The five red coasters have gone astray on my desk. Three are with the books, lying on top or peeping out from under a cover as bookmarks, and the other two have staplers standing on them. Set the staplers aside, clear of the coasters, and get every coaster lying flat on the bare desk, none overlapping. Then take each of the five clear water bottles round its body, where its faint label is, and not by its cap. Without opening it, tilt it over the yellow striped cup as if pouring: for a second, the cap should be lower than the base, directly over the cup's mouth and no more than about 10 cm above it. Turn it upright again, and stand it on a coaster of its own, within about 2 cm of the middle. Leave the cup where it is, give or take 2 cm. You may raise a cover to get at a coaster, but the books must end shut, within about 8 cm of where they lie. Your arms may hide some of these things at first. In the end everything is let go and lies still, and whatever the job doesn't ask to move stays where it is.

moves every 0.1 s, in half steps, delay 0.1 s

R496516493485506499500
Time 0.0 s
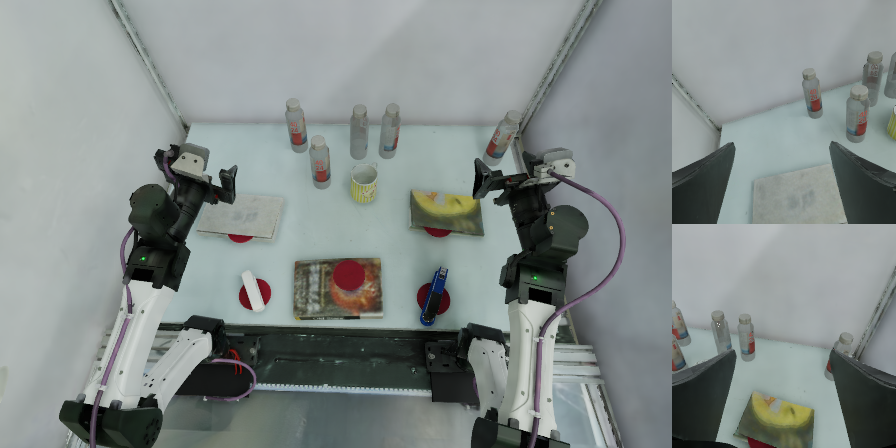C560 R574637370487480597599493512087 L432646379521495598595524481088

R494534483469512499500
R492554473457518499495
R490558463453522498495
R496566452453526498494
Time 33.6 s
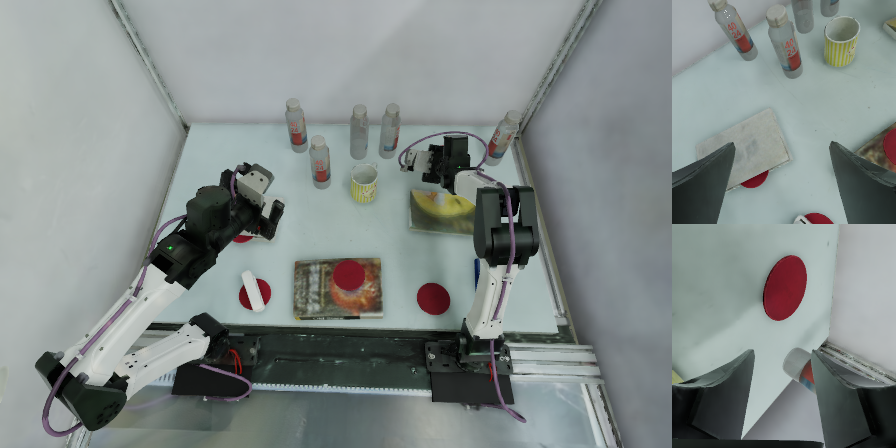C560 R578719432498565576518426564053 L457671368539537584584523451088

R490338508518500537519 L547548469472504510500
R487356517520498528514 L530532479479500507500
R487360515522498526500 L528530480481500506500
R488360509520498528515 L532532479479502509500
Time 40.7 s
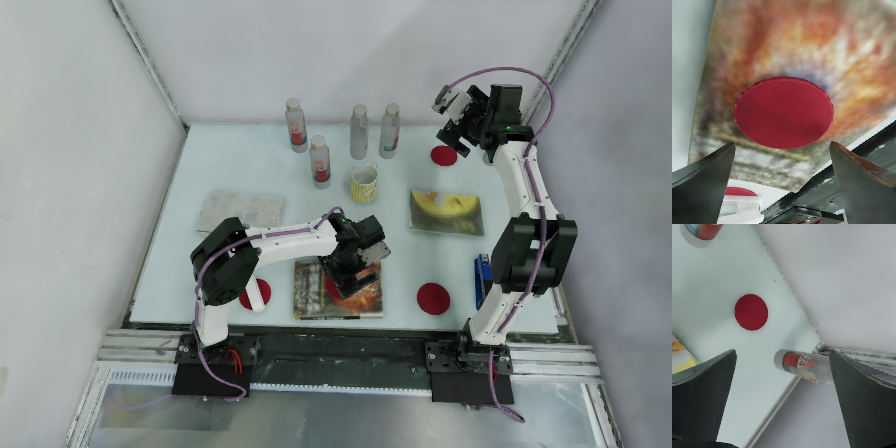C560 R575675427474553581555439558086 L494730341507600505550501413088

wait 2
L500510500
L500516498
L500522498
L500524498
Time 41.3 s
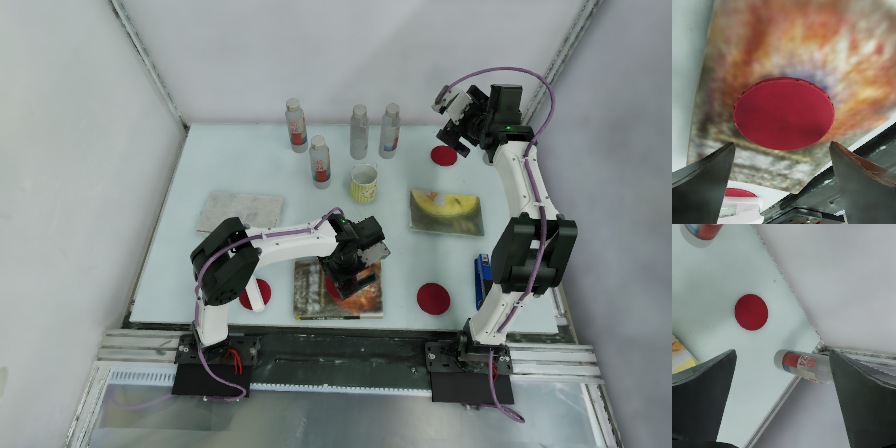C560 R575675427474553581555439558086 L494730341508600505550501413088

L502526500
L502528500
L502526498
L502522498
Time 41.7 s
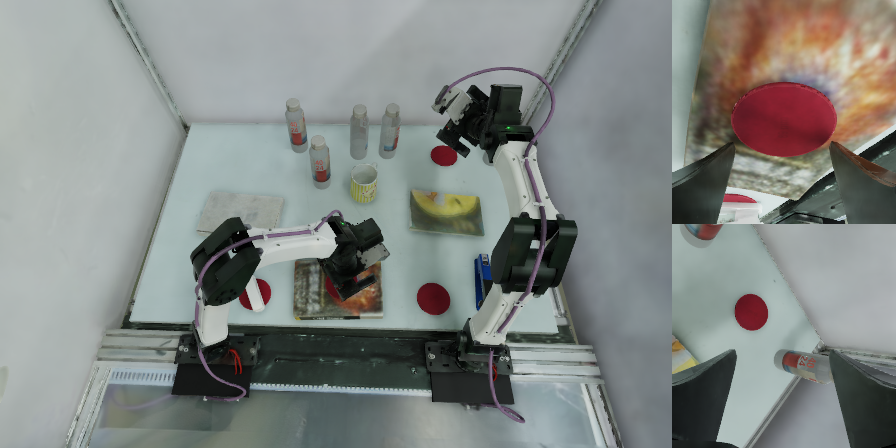C560 R575675427474553581555439558086 L494732341509599506550501413088

L500518498
L500518498
L497518497
L497518497
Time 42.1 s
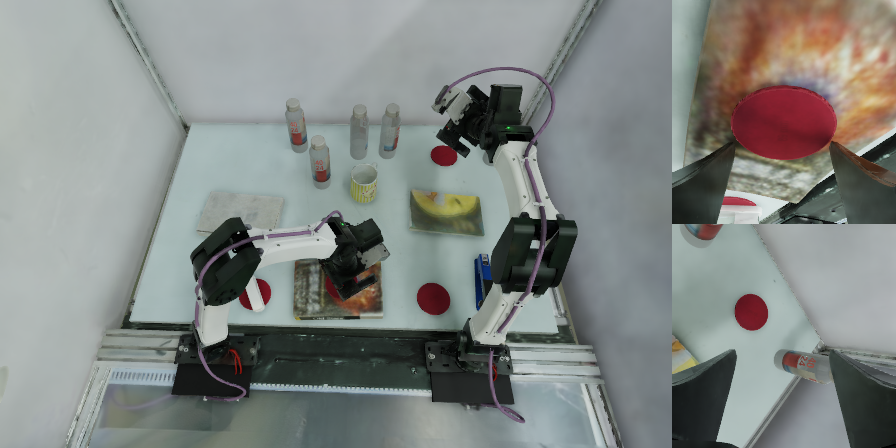C560 R575675427474553581555439558086 L494732341509599506550501413088

L497516497
L497512497
L498508498
L498508498
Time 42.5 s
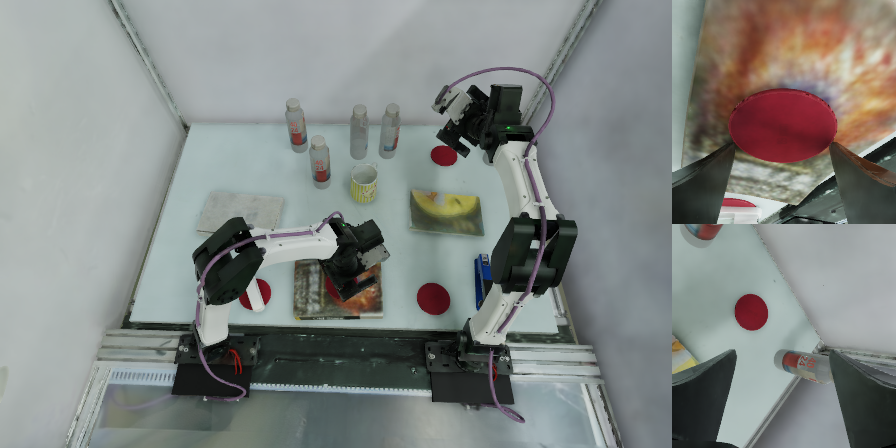C560 R575675427474553581555439558086 L494733341508599506550501413088

L498508498
L498508498
L498508498
L498508498
L498508498
L498508498
L498508498
L498508498
L498508498498500502492
L498508498498500502492
L498508498498500502484
L498508498498500502484
L498508498498500502484
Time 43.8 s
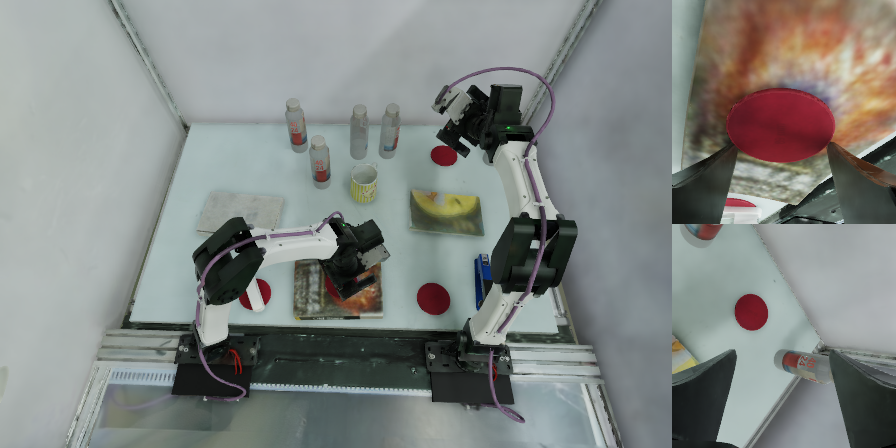C560 R575675427474553581555439558086 L494733341508599506550501413083

L498508498498500502492
L498508498498500502492
L498508498498500502492
L498508498
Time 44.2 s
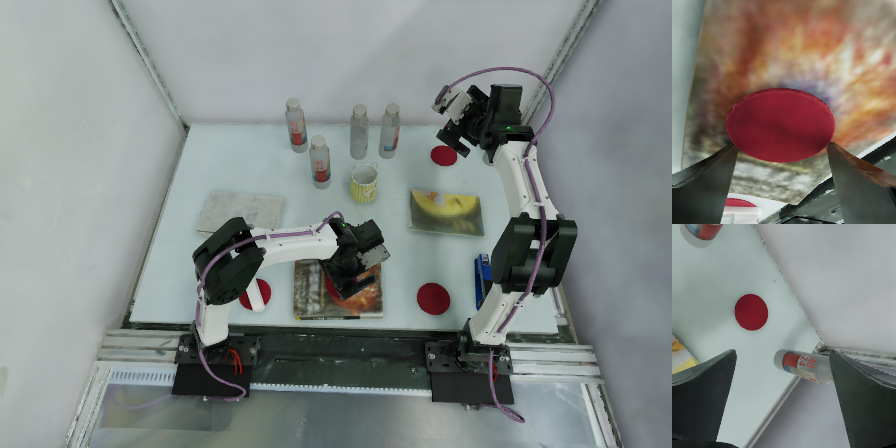C560 R575675427474553581555439558086 L494733341508600506550501413083

L498508498
L498508498
L498508498
L498508498
L498508498
L498508498
L498508498
L498508498
L498508498
L498508498
L498508498
L498478498
L500450500
L509428531498490502490
L518410564500480500490
L524422591502476498490
L511448598500474500490
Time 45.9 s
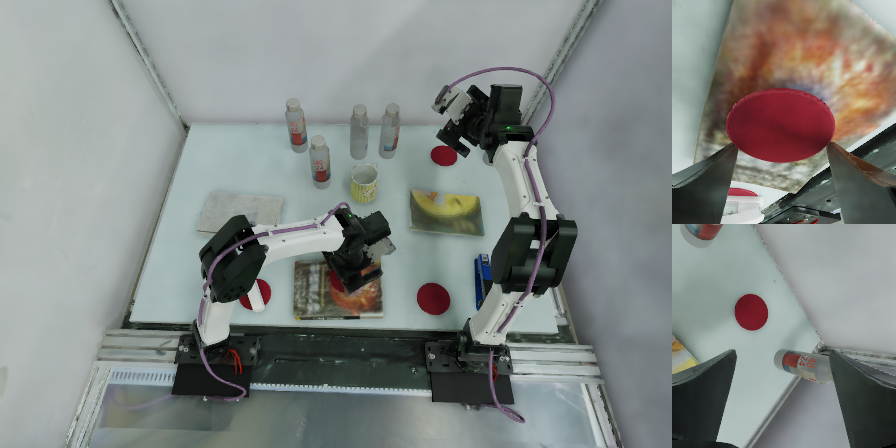C560 R575675427474553581555439558086 L499727345508600505552500415083

L498470593499476504490
L498484584497480505490
L504484585500484502490
L507482589502486500490
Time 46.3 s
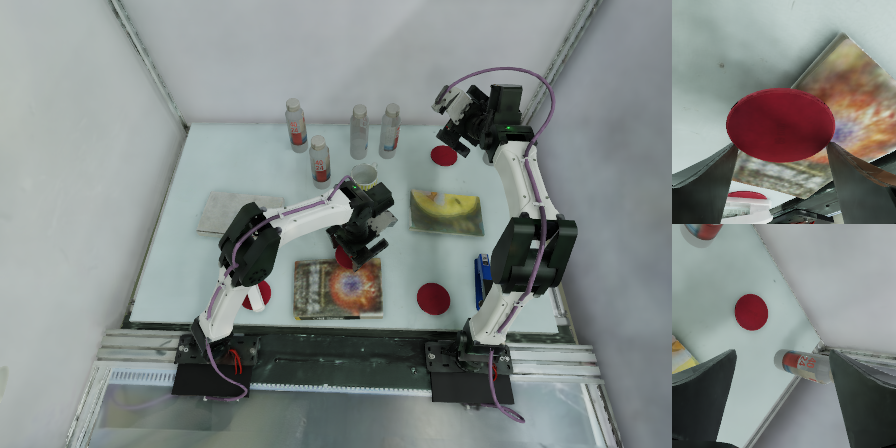C560 R575675427474553581555439558086 L502727362506600505562500422083

L505492579502488500490
L502500565502490500490
L497504550502492500490
L496500540
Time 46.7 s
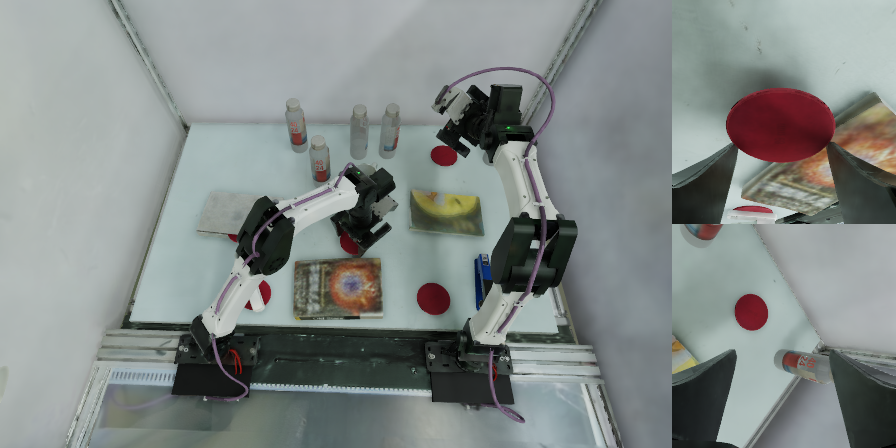C560 R575675427474553581555439558086 L504732372505600505567500426083

L497488533
L498484527505498497490
L496482521505498497490
L498484521507500494490
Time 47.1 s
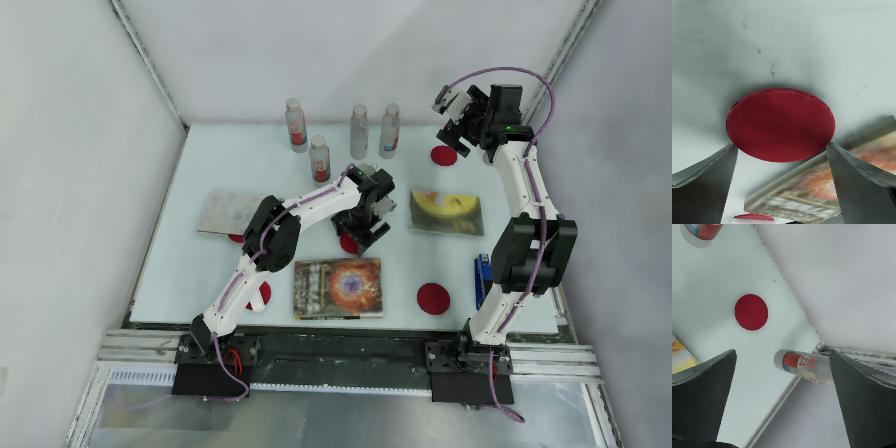C560 R575675427474553581555439558086 L504736373504600504568500426083

L498488521507500494490
L498492521507500494490
L496496517505500497490
L496500517505500497490
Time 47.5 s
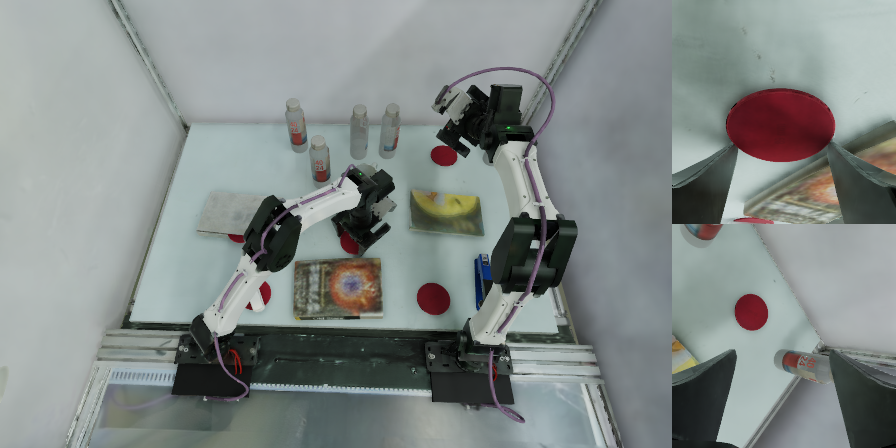C560 R575675427474553581555439558086 L504737374504600504568500426083

L496496517505500497490
L496496517505500497490
L496496517505500497490
L496496517505500497490
L496496517505500497490
L496496517505500497490
L496496517505500497490
L496496517505500497490
L496496517505500497490
L496496517505498497490
L496496517505500497490
L496496517505500497490
L496496517505500497490
L496496517505500497514
L496496517505500497506
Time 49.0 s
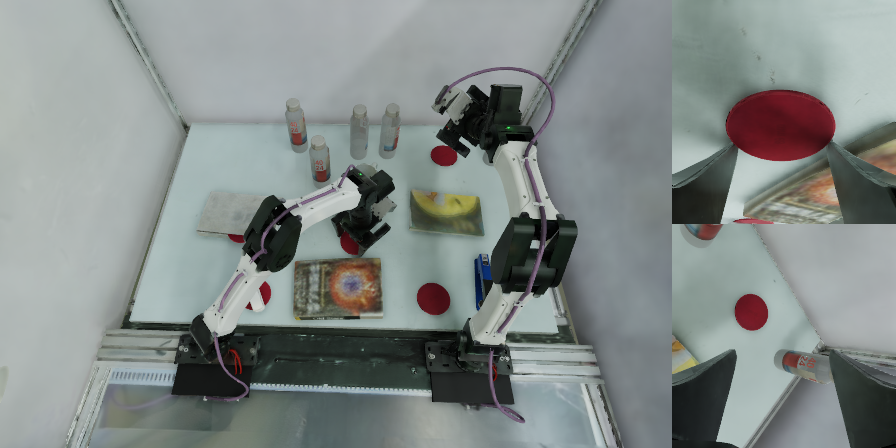C560 R575675427474553581555439558086 L504737374504600504568500426083

L496496517505500497505
L496496519505500497500
L496496519505498497500
L496496519505498497500
L488452513507494494500
L479410507507490494500
L471400500510476492500
L462392494514460489500
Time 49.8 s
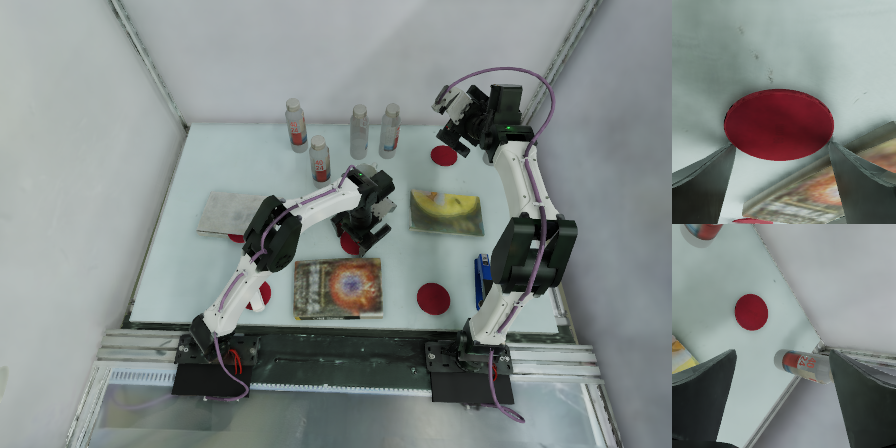C560 R575675427474553581555439558086 L504737373504600503568500427087

L453388490521448483494
L450392488524442480494
L444404486526440480492
L443414490531440481500
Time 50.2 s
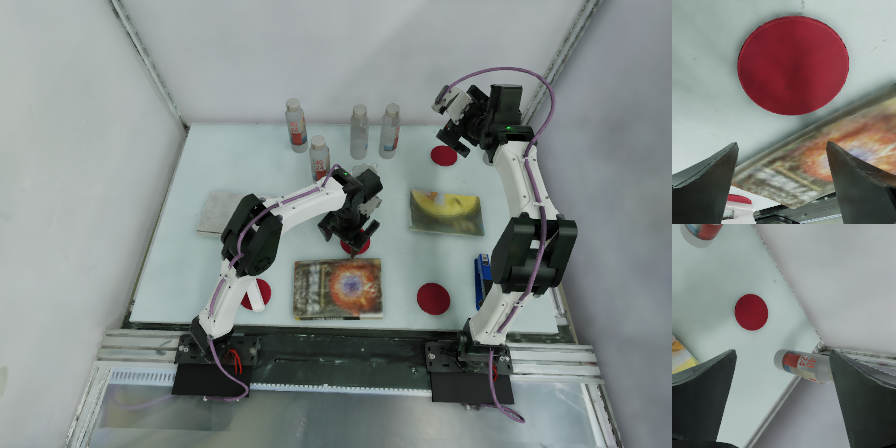C560 R575675427474553581555439558086 L496728367504600506582500442081

L434424490531440483494
L430428489532442485500
L444434498530452485500
L440440499530454487500
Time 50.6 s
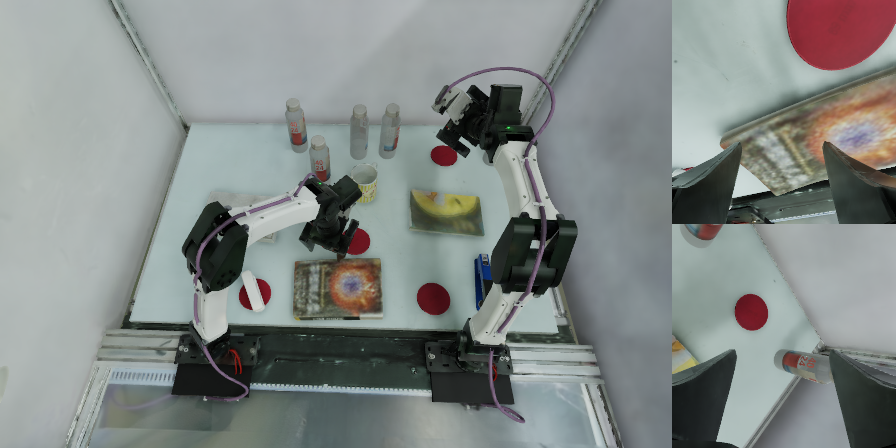C560 R575675427474553581555439558086 L486723360504599515593501464075

L436446496528456490500
L425452486527456492500
L420450483525456493494
L419452483527456494494
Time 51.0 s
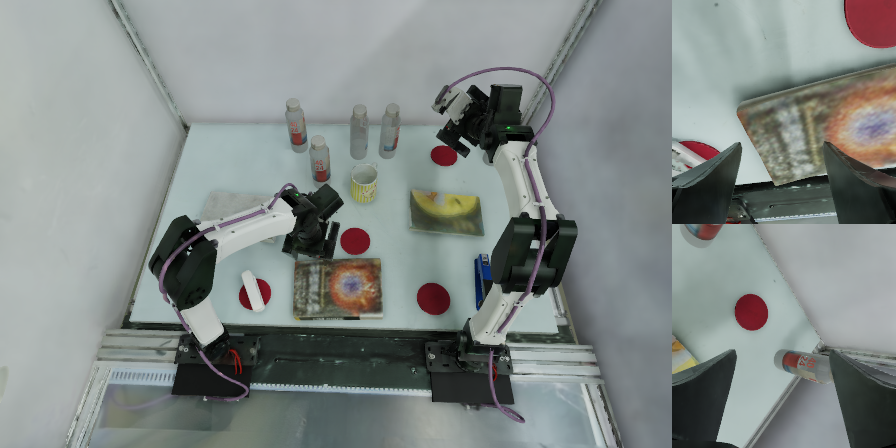C560 R575675427474553581555439558086 L476720354502598522598502481074

L416456481525456494500
L437462491524466497500
L434466490522464497500
L427470483520462500500
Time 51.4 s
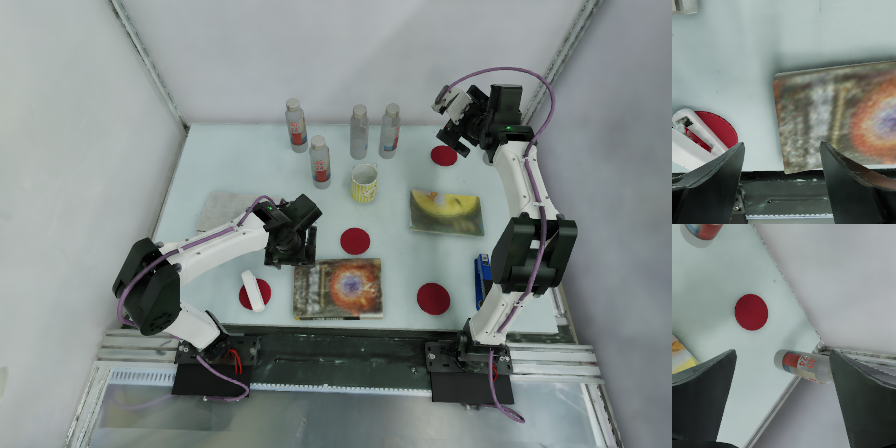C560 R575675427474553581555439558086 L466717349500596528600501497070

L412474472519458502500
L405472467519454502500
L409472467519454504500
L411478468517458504500
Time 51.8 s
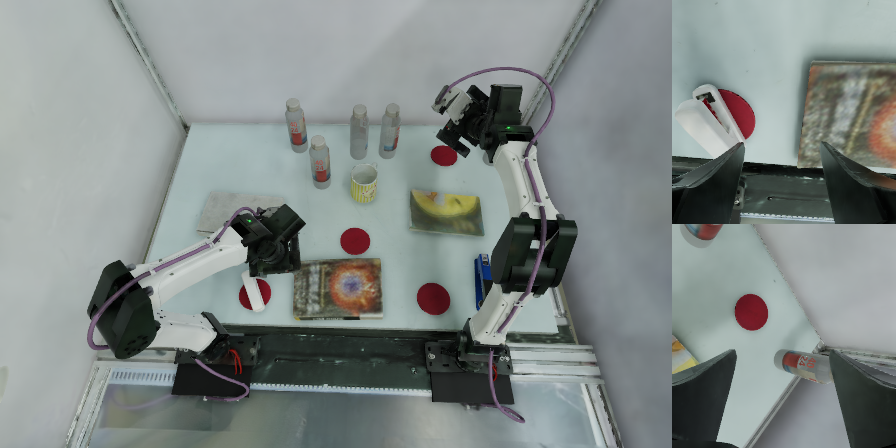C560 R575675427474553581555439558086 L457716344495594533599500514070

L430482478514466507500
L437484483514470507500
L444486488512472508500
L444488486512474508500
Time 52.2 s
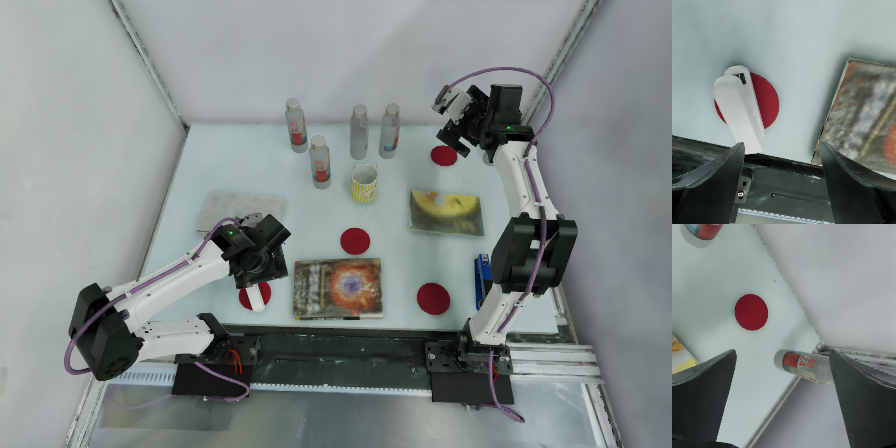C560 R575675427474553581555439558086 L448715339489593535596501528070

L448484489511476506500
L453484492511480506500
L456486493510482506500
L458488493510482506500
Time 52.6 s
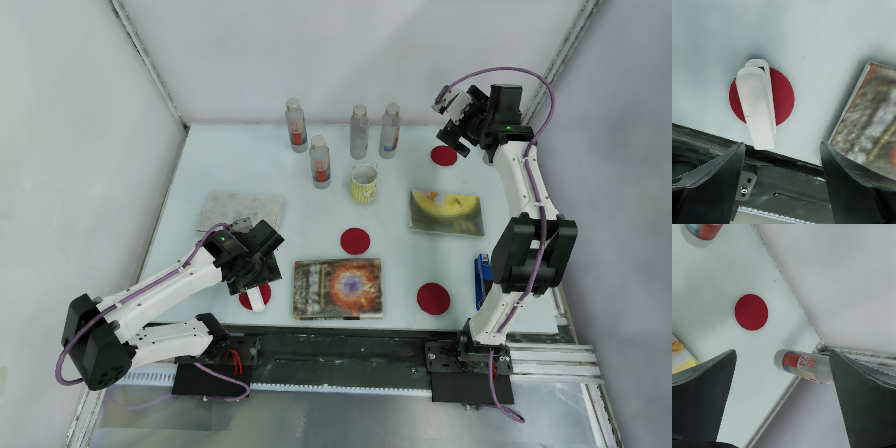C560 R575675427474553581555439558086 L444715336486592535594501535070

L458488495510482506500
L458488495510484506500
L463486498510486506500
L469488501510490506500
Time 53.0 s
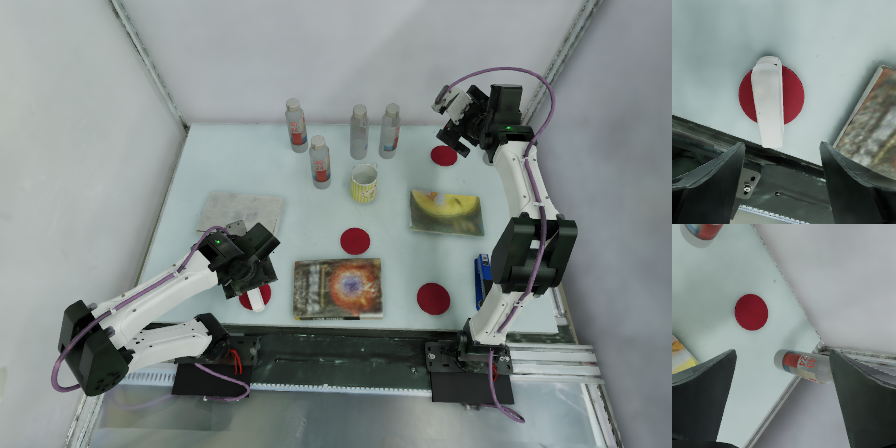C560 R575675427474553581555439558086 L442715335484592535592501539070

L474488502510492506500
L476488503510492506500
L476488503510494506500
L477486505510494506500
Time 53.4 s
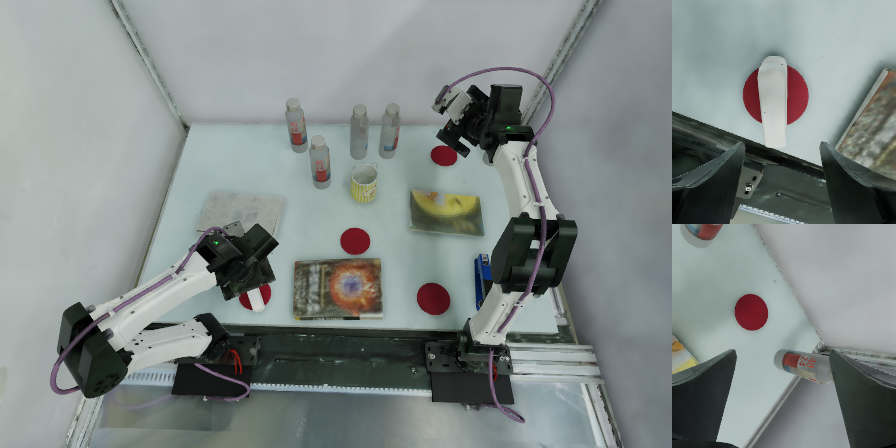C560 R575675427474553581555439558086 L441715335482592535591501542070

L480488504507496505500
L486492503505496503500
L492498502
hold
